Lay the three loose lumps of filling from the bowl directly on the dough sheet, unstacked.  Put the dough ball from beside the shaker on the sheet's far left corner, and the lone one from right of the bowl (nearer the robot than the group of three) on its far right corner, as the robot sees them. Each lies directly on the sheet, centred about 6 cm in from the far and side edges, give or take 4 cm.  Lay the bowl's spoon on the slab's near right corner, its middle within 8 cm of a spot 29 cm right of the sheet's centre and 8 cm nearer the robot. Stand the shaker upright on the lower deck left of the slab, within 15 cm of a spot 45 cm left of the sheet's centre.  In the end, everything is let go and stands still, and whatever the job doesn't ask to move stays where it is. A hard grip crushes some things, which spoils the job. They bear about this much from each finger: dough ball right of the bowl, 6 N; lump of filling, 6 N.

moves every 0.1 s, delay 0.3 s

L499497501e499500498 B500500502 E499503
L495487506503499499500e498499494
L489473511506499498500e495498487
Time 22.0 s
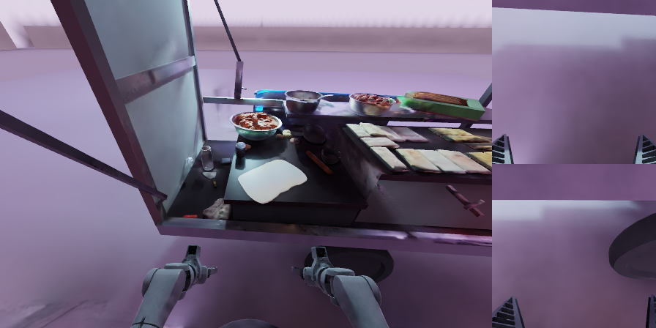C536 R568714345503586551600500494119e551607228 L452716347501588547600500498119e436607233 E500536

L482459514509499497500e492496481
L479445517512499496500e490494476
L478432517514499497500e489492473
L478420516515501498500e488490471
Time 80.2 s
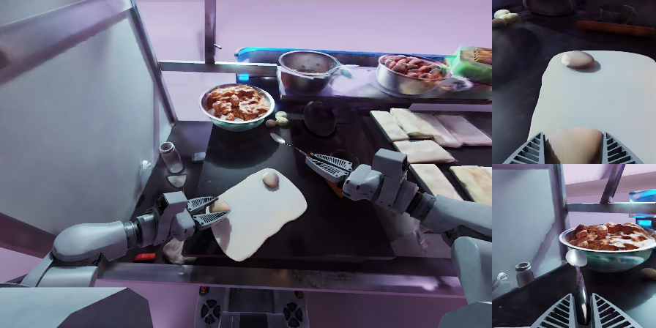C551 R552605336436526572576509564015e564596203 L480637317565553553563500422053e425580188 E500550

R524512458493504490500e489474467
R517509468494503492500e491479476
R510506480496502495500e494486485
R505504490498501497500e497493493
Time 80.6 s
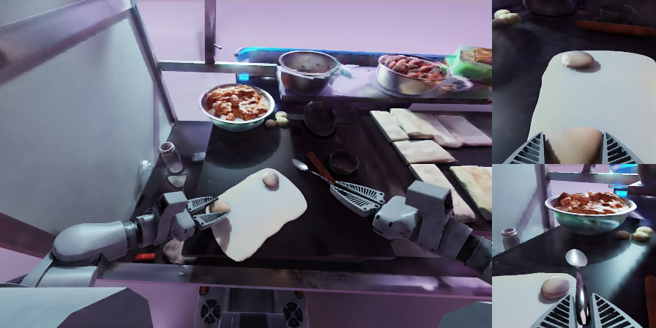C551 R564610317447541574582503557015e559587187 L480637317565553553563500422053e425580188 E500550

R504503496
R503502498
R503502498
R503502498
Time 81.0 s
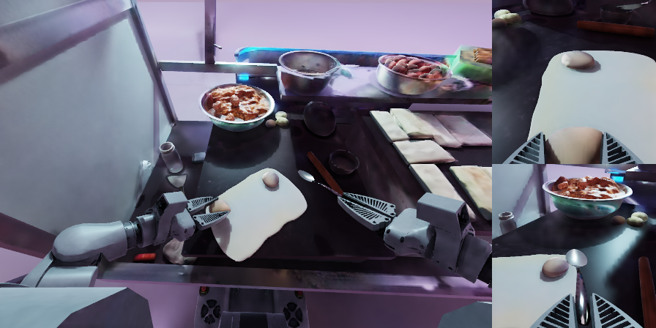C551 R565611312450545574583502556015e557582182 L480637317565553553563500422053e425580188 E500550

R503502498
R503501499
hold
hold
hold
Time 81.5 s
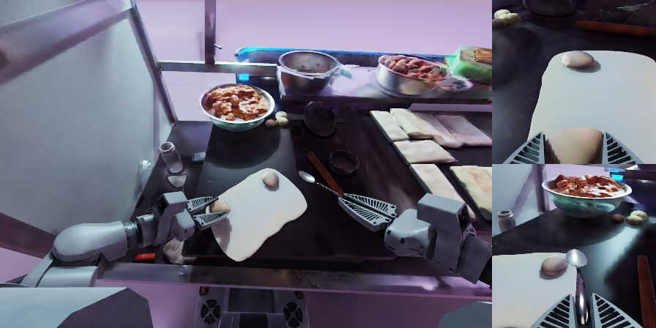C551 R566611312450546574583501555015e557582182 L480637317565553553563500422053e425580188 E500550

hold
R500501500e501500500
R500504501501499501500e503498498
R499508502502499501500e505496495
R497511502504499502500e506492492
R496514501505499503500e508490489
R498518499505499504500e511488488
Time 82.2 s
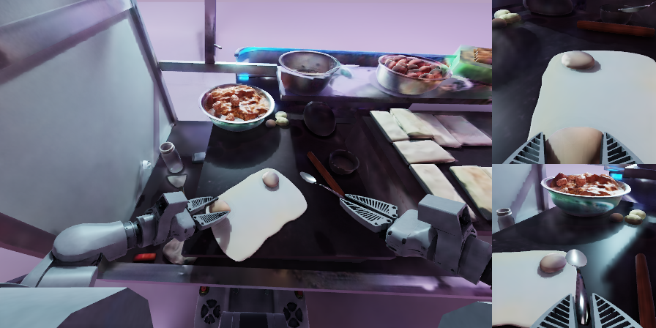C551 R567613312450546574583500556015e558581181 L480637317565553553563500422053e425580188 E500550

R499519496505500504500e512487487
R501520493506502505500e512484486
R503521490506503505500e513482485
R507522485505505505500e514481486
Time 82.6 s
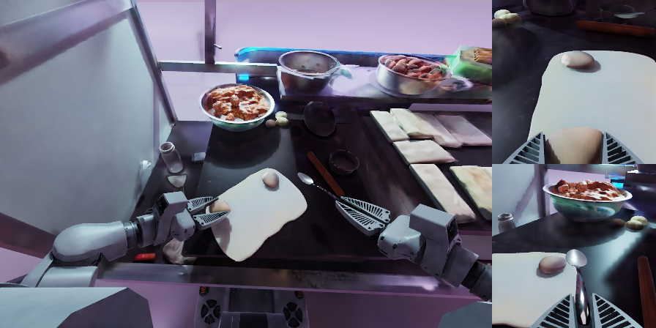C551 R567619312448538577583499556015e562577176 L480637317565553553563500422053e425580188 E500550

R511521481504507505500e514480486
R515520477504508505500e514480487
R518519474503508504500e514481488
R520518471502509503500e513481490
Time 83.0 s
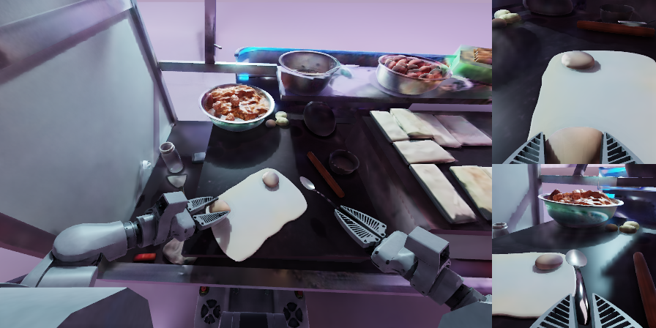C551 R569626309451529582586499552015e566571172 L480637317565553553563500422053e425580188 E500550

R521515470501509502500e511482490
R521512471501508501500e510484492
R519509475501507501500e508487494
R515507480500506500500e506490496
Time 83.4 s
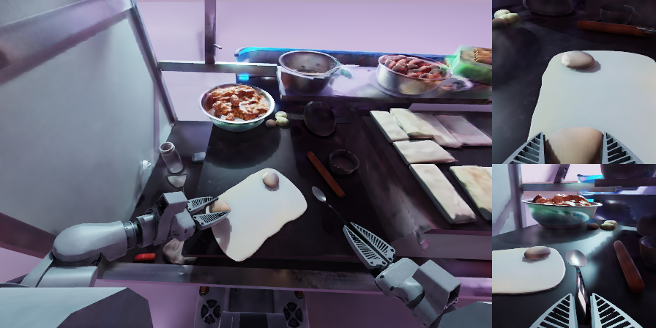C551 R576633297461523589592501540015e571564167 L480637317565553553563500422053e425580188 E500550

R509504487500504500500e504493497
R504502494e502497499
R502501498
hold
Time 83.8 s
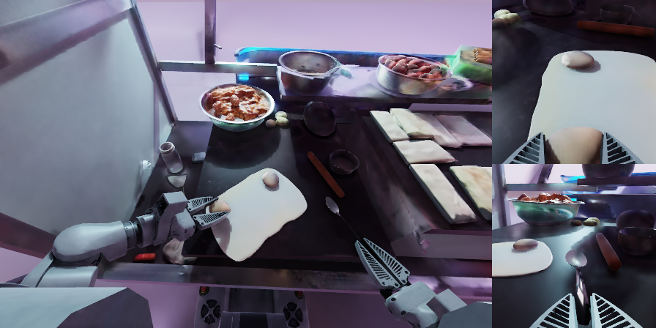C551 R582636290468522592594500533015e573560165 L480637317565553553563500422053e425580188 E500550

hold
hold
R502505501 L501506501
R502512502 L501512502
R502512503 L500513502e489498504
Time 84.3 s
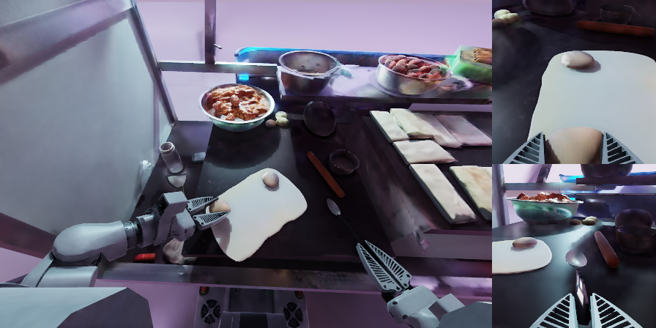C551 R582636289468522592594500533015e574560165 L480637317565553553563500422053e425580188 E500550

R500508502 L499509502e486497504
R499505501 L500507499
R499503501500499500522 L501504498500501500527
R499501500500499500522 L501502499500501500527
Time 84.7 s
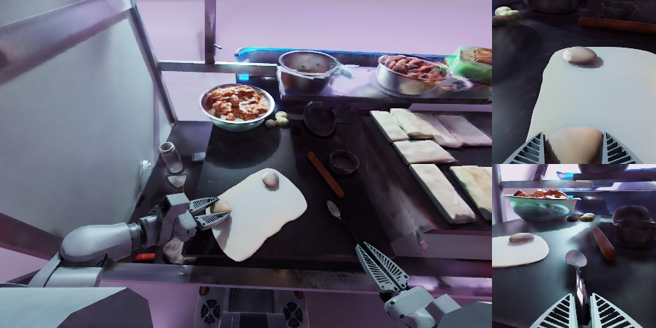C551 R583640289469522592595501532015e574562166 L481640318565553554563501423053e424580189 E500550

R499501500500500500514 L500501499500500500517
hold
hold
hold
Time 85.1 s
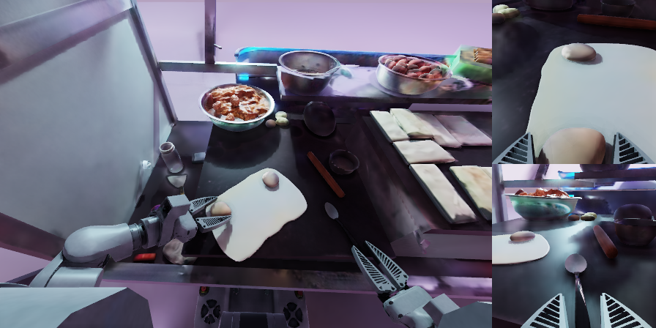C551 R583641290468522592595501533034e574563167 L481641318565553554563501422077e422580189 E500550

hold
R501497495 L498496498
R503494490 L496492496
R505492487 L493491495
R506491487 L493491495e490490496
R506491487 L492492495e488489496
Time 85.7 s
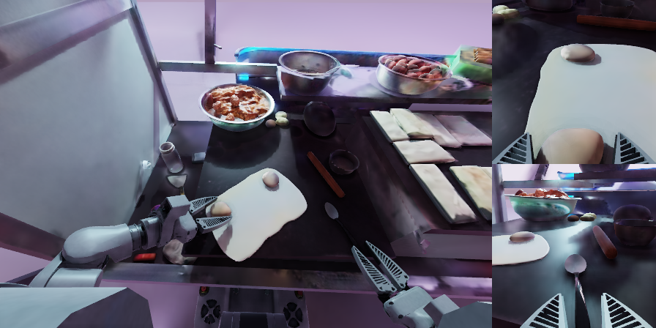C551 R583640289468522592595501532035e574563167 L481640318566553554563501422079e422579188 E500550

R506492489 L492494495
R506492489 L493494495499500501495
R506491488 L493492495499500500495
R507491487 L492491494499500500494
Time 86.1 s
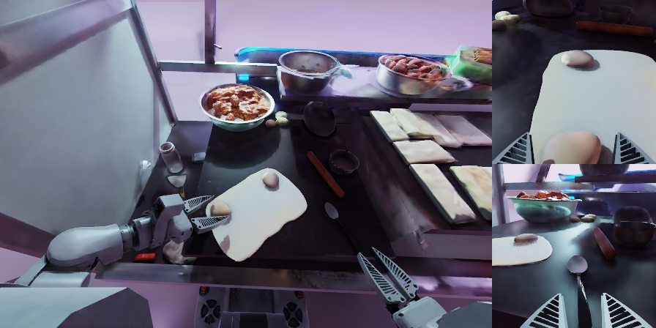C551 R584638284468522592595501532035e574559165 L479636316566553554563501422079e419576187 E500550

R507491487 L492492494499500500494e491488495
R507491487 L493492494499500500494e490487495
R506493488 L493494494499500501494
R505496493 L495497497500500501494
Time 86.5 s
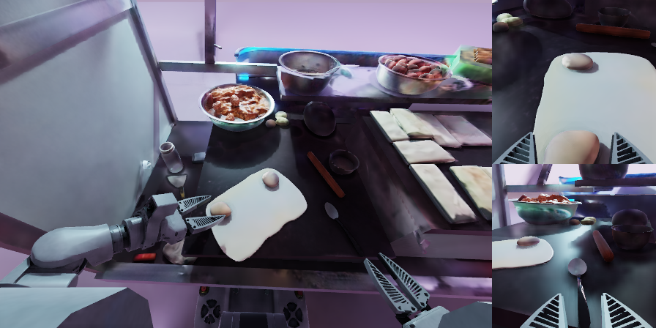C551 R586634279468521592595501532035e574556163 L476633314566553553563501422071e418574185 E500550

R503498497 L497500499500500501494
R503499499 L498500500500500500495
R503499500
R503499500
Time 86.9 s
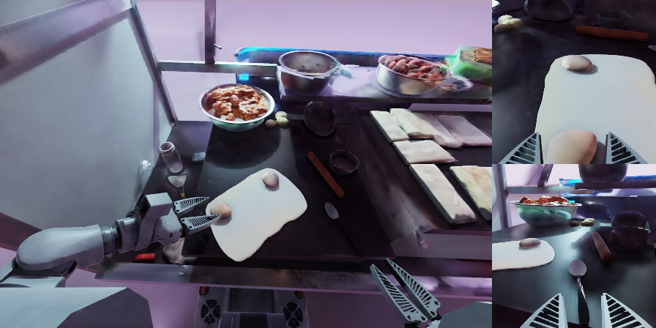C551 R587632276468522592595501532035e574553162 L475631313566553553562501422059e416571184 E500550

R503499500
hold
hold
hold
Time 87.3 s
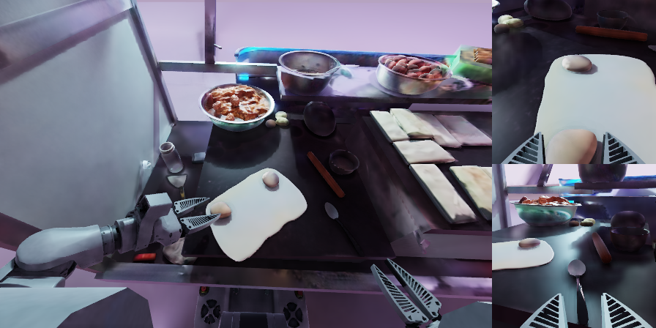C551 R587632276468522592595501532035e574553162 L474631313566553553562500422056e416571184 E500550

hold
L500499503500499500500e500501500
L500496511501497499500e500504503
L501491523503495497500e499508508
L502486533504493494500e498513513
L500484543504491493500e498517518
L499481551504489492500e497521524
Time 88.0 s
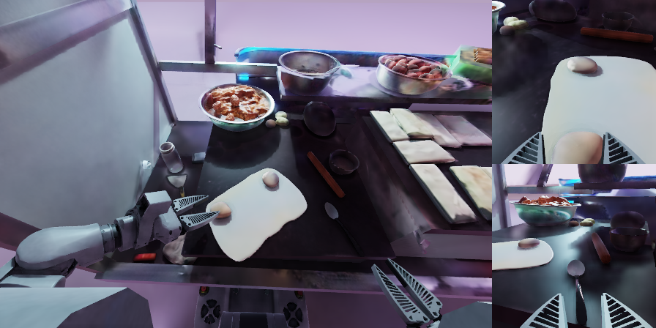C551 R588632276468522592595501532035e574553162 L474629317565551557565501424056e416573186 E500550

L498477557505488491500e497523528
L496476560504488490500e497524533
L495476563503487489500e496524538
L496476564502487489500e496524542
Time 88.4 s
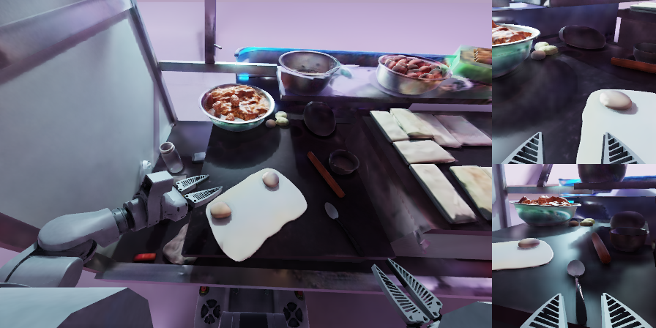C551 R588632276468522592595501532035e574553162 L474622334562541567574498433056e415578192 E500550

L497477563501488490500e496522545
L499479561500488491500e496520549
L501482558498489492500e496517552
L503485555496491493500e496513555
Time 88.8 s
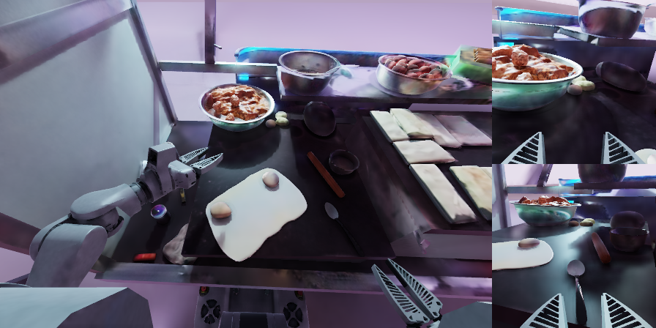C551 R588632276468522592595501532035e574553162 L473611362552528581585486450056e414588209 E500550

L506486551495492495500e496509557
L508488547494493497500e496505558
L510489541494495499500e496501557
L510490537494496502500e496496557
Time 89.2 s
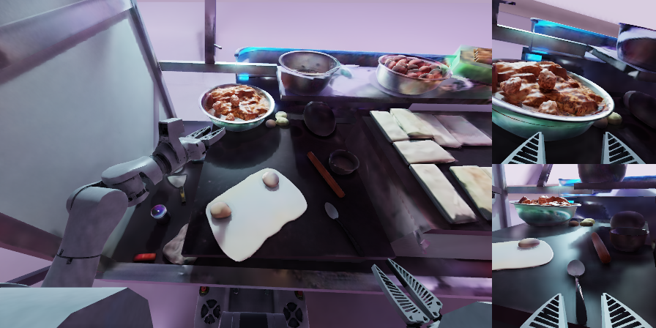C551 R588632276468522592595501532035e574553162 L474606383543528586590474464056e413594230 E500550

L510490532494496504500e496492555
L508489527494497506500e497488554
L505488523494498508500e497485551
L502487520495499510500e497483548
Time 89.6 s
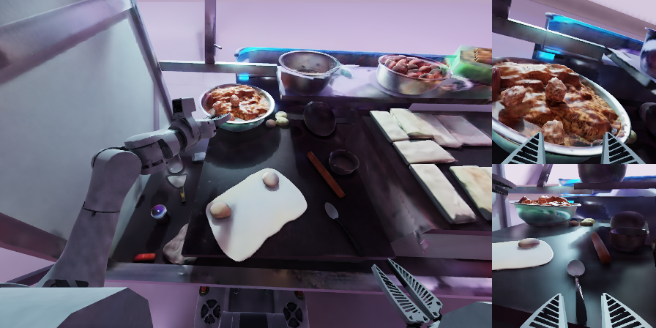C551 R588632276468522592595501532035e574553162 L478603396537535586591470472056e413594249 E500550

L499485517496499511500e497481544
L497484514497499511500e497480539
L494483512498499511500e498480534
L492483511499499511500e498480530
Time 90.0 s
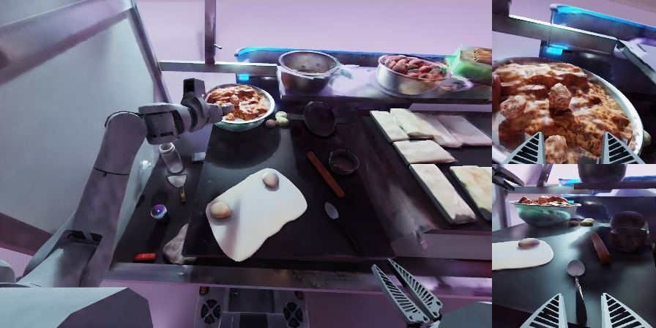C551 R588632276468522592595501532035e574553162 L480600404530546584595478478056e412588268 E500550

L492483509500499510500e498481526
L492484507500500509500e498483521
L492488505500500508500e499486517
L494491504500500507500e500489513
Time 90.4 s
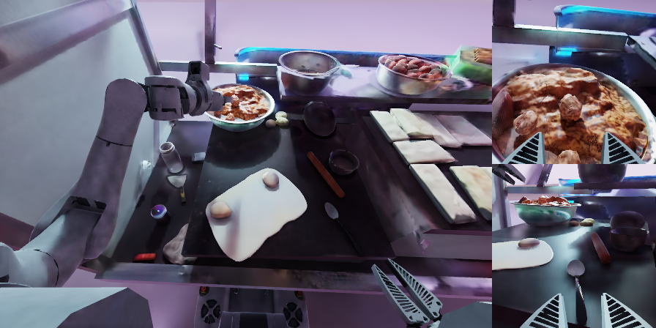C551 R588632276468522592595501532035e574553162 L478593409521552583598492480056e411580281 E500550

L497495502500500504500e500493508
L499498500e500497504
L500502499
L500503499
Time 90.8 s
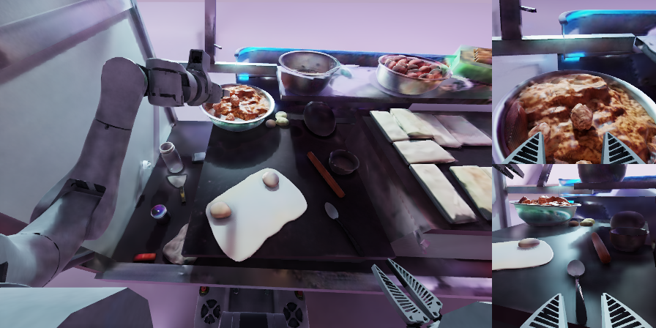C551 R588632276468522592595501532035e574553162 L475588411517553583598499481056e411576286 E500550

L500503499
L501502499
hold
hold
hold
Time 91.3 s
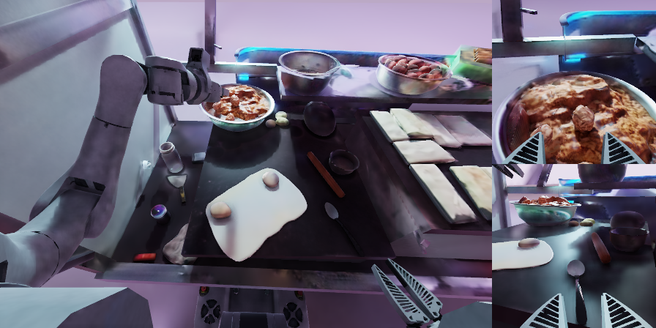C551 R588632276468522592595501532035e574553162 L475588411516553583598500481056e411575287 E500550

hold
L505502500499501500500e501498504
L518506501497504500500e502492511
L533510502494507500500e504484520
L543513503492509500500e505475528
L544515503490509500500e505467532
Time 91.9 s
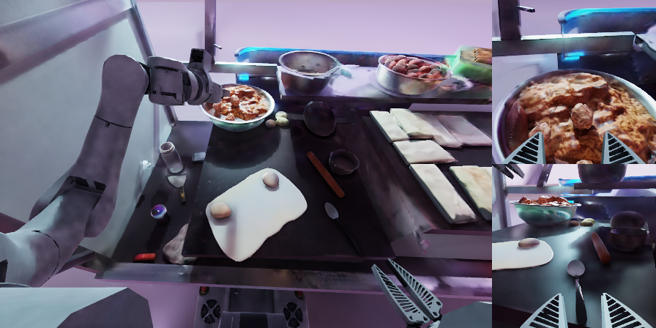C551 R588632276468522592595501532035e574553162 L477590410517554582598500479056e411574288 E500550

L538517503489508501500e506460534
L526518505488506503500e507454534
L511517507487503504500e508449532
L494513510487498505500e508446528
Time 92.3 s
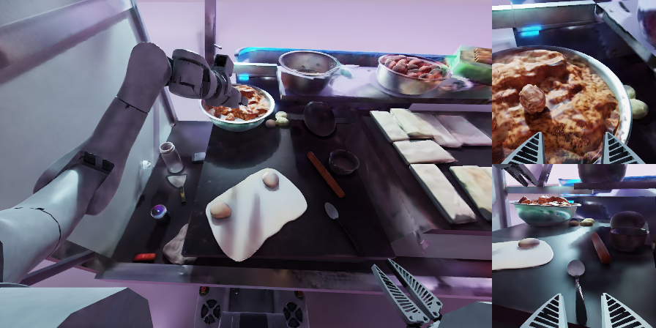C551 R588632276468522592595501532035e574553162 L495600408527566570594498466056e414565298 E500550

L479507514489495506500e507447523
L466501518491492505500e506450517
L460495519493490504500e504455512
L459491519495490503500e503462507
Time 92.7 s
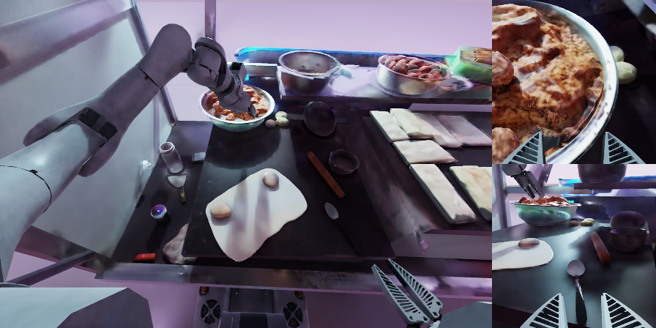C551 R588632276468522592595501532035e574553162 L499612408523582552593498463056e418544311 E500550

L466488517498491502500e502471504
L478490512499494501500e501482502
L491493507500497500500e501491501
L498496503
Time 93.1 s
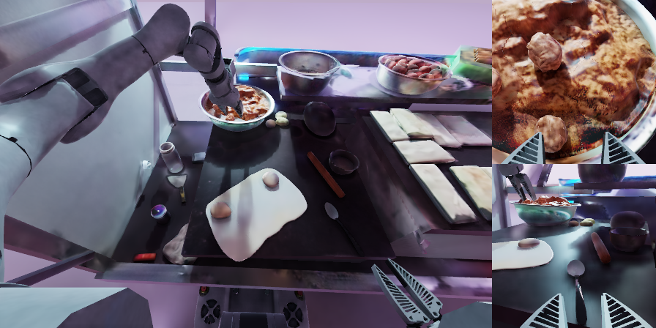C551 R588632276468522592595501532035e574553162 L486613412513588547596500473056e420531315 E500550

L502499500
L502499501
hold
hold
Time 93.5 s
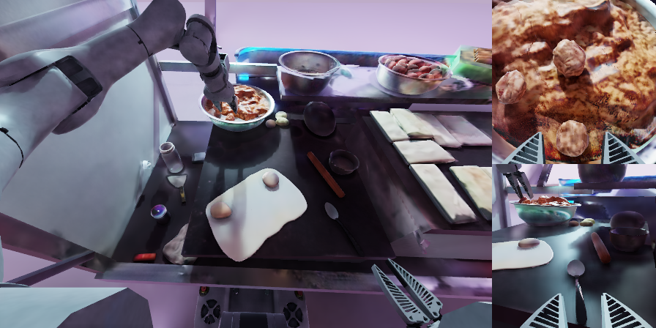C551 R588632276468522592595501532035e574553162 L481611415510588547597501477056e420527315 E500550

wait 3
L500505503
L500510505
L500513507
L501515506e507494503
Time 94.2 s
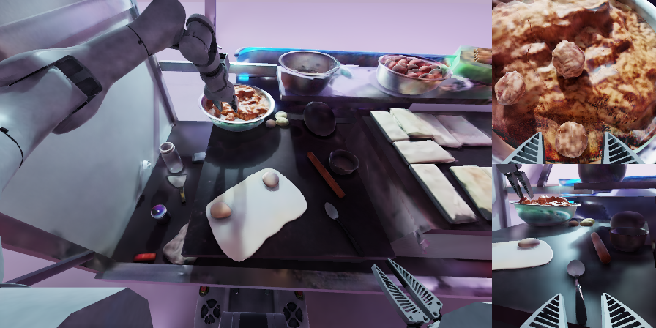C551 R588632276468522592595501532035e574553162 L482611415511588547597500477056e420527315 E500550

L501515506e507493504
L499504509
L499506507
L500512503
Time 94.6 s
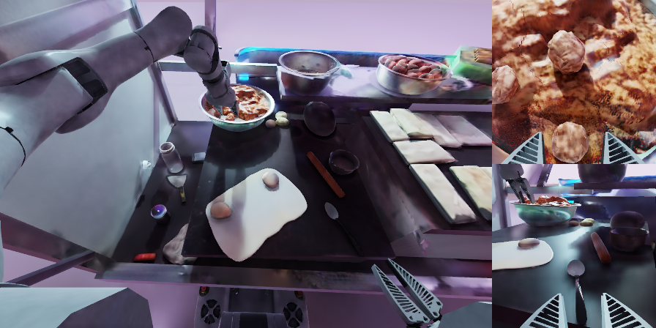C551 R588632276468522592595501532035e574553162 L482617417511588546597500476056e423527316 E500550

L500514502
L500512501
L500509500
L500505500500500501487
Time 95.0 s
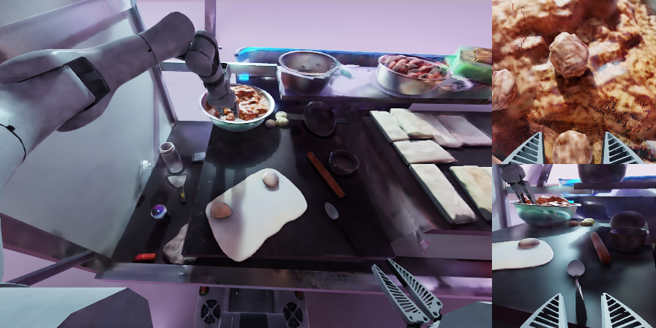C551 R588632276468522592595501532035e574553162 L482621419511588547597500477056e424527317 E500550

L500503500500500501487
L500501500500500500495
hold
L499501500500500500494
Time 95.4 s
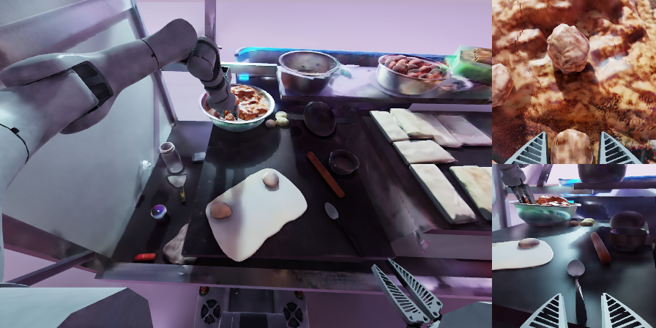C551 R588632276468522592595501532035e574553162 L483623419511588547597500477041e425528317 E500550

L499501500501500500494
Le499495500
Le501493501
L499492500
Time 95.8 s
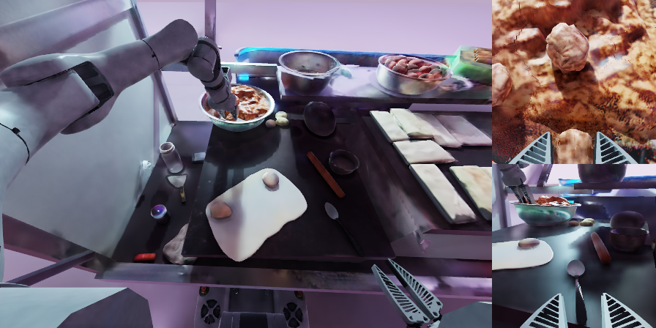C551 R588632276468522592595501532035e574553162 L483623419511588547597500477038e425527317 E500550

L499487499
L500484498
L501483498
L501483498
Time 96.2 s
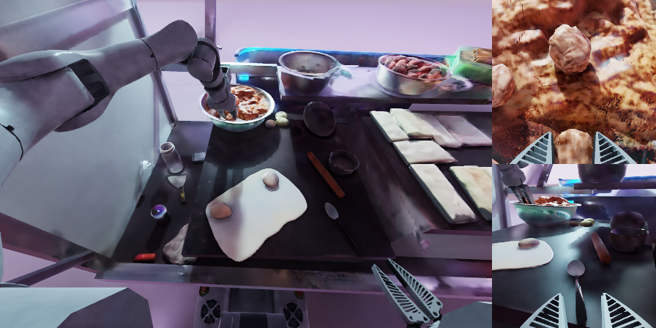C551 R588632276468522592595501532035e574553162 L482621419510587547597501477038e424526317 E500550

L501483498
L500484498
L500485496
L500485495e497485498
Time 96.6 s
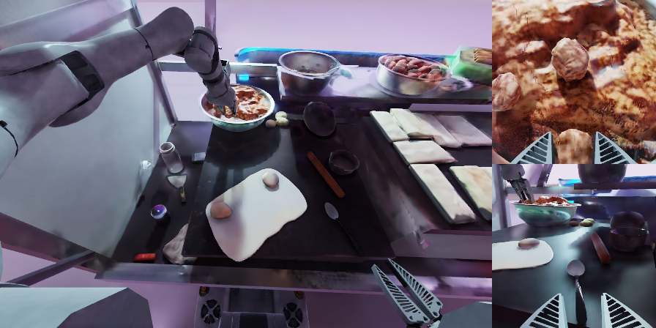C551 R588632276468522592595501532035e574553162 L482616419510587547597501477038e423523317 E500550

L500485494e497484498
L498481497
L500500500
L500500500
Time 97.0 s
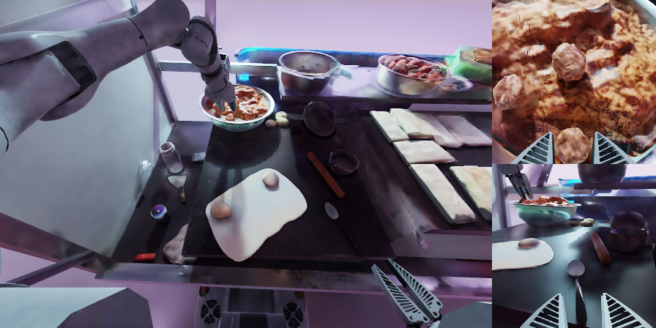C551 R588632276468522592595501532035e574553162 L482610417511588547597501477037e422520316 E500550

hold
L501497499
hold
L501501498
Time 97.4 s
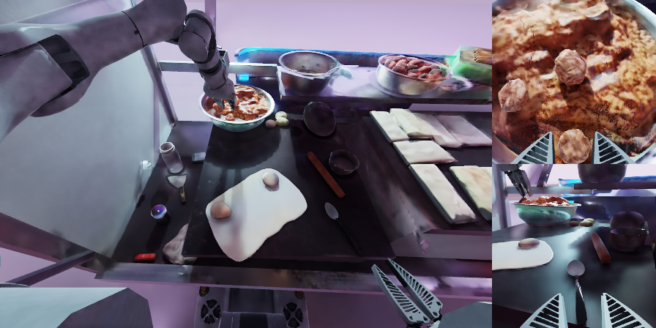C551 R588632276468522592595501532035e574553162 L481608417511587548597501477037e421518315 E500550

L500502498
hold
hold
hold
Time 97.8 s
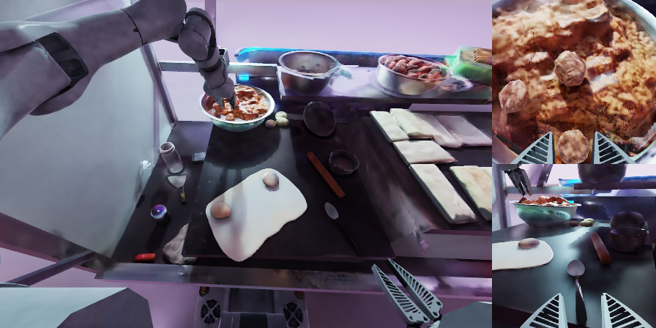C551 R588632276468522592595501532035e574553162 L482608417511587547597501477037e421518315 E500550

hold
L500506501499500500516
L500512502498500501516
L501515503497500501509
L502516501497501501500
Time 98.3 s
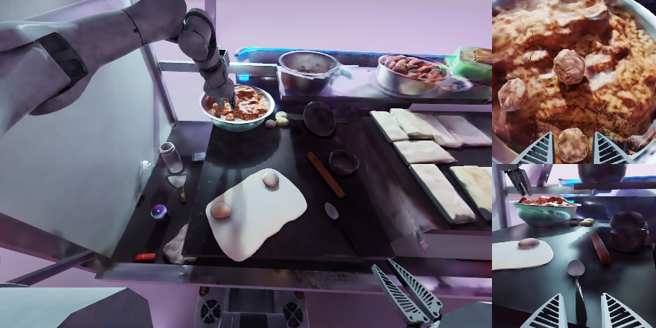C551 R588632276468522592595501532035e574553162 L482609416511588547597500477043e422518316 E500550

L501515501497501501500
L501515501497501501500e516496506
L501516501e512498504
L502511504
